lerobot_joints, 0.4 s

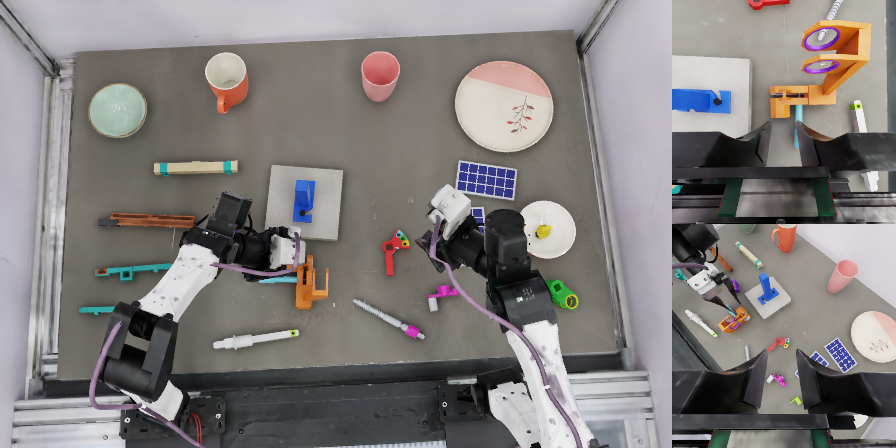R joints 11 59 59 -34 -28 -20, 285 -182 248, 62 61 -50, 70 -71 0, 43. L joints -23 100 59 -30 42 64, 285 87 47, -5 -70 -71, -100 7 0, 40. Camera -14 -11 1441, 26 -1 -97, -5 -100 0
{"right_j1.pos": 10.6, "right_j2.pos": 59.0, "right_j3.pos": 58.9, "right_j4.pos": -34.3, "right_j5.pos": -28.2, "right_j6.pos": -19.6, "right_grip.pos": 50, "left_j1.pos": -23.2, "left_j2.pos": 99.8, "left_j3.pos": 58.8, "left_j4.pos": -30.1, "left_j5.pos": 42.0, "left_j6.pos": 63.6, "left_grip.pos": 46}

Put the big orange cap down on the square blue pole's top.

{"right_j1.pos": 10.6, "right_j2.pos": 59.0, "right_j3.pos": 58.9, "right_j4.pos": -34.3, "right_j5.pos": -28.2, "right_j6.pos": -19.6, "right_grip.pos": 51, "left_j1.pos": -23.1, "left_j2.pos": 100.1, "left_j3.pos": 59.0, "left_j4.pos": -29.1, "left_j5.pos": 41.1, "left_j6.pos": 63.5, "left_grip.pos": 45}
